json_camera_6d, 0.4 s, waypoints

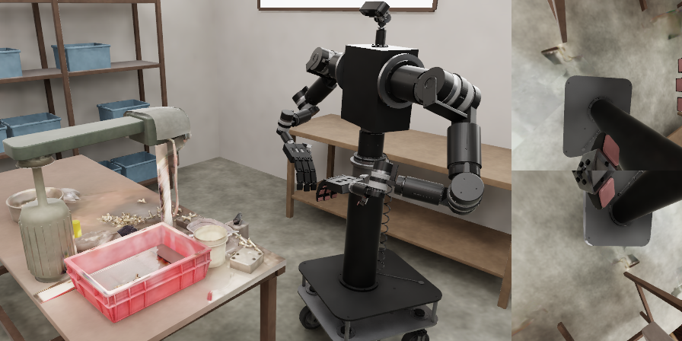R 248 34 2350, 79 61 1, -49 65 -58, 117, tips -37 84 167, 69 210 227, 66 239 203, 64 257 170. L 412 151 1956, 62 14 77, 76 -35 -55, 117, tips -33 -92 163, 54 -218 212, 49 -244 186, 48 -262 154. Base. Camera 924, 0 -94 -34
{"right": {"position": [0.248, 0.034, 2.350], "rotation": [0.364, -0.455, -0.813, -0.492, 0.647, -0.582], "gripper": 0.117, "thumb": [-0.037, 0.084, 0.167], "index": [0.069, 0.210, 0.227], "middle": [0.066, 0.239, 0.203], "ring": [0.064, 0.257, 0.170]}, "left": {"position": [0.412, 0.151, 1.956], "rotation": [-0.187, -0.927, 0.324, 0.760, -0.345, -0.550], "gripper": 0.117, "thumb": [-0.033, -0.092, 0.163], "index": [0.054, -0.218, 0.212], "middle": [0.049, -0.244, 0.186], "ring": [0.048, -0.262, 0.154]}, "base": [0.000, 0.000, 0.000]}

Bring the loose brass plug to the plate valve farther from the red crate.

{"right": {"position": [0.248, 0.034, 2.350], "rotation": [0.364, -0.456, -0.813, -0.491, 0.647, -0.583], "gripper": 0.117, "thumb": [-0.037, 0.084, 0.167], "index": [0.070, 0.210, 0.227], "middle": [0.067, 0.239, 0.203], "ring": [0.065, 0.257, 0.170]}, "left": {"position": [0.412, 0.151, 1.956], "rotation": [-0.186, -0.928, 0.324, 0.760, -0.345, -0.551], "gripper": 0.117, "thumb": [-0.033, -0.092, 0.164], "index": [0.055, -0.218, 0.212], "middle": [0.049, -0.244, 0.186], "ring": [0.048, -0.262, 0.154]}, "base": [0.016, -0.012, 0.017]}
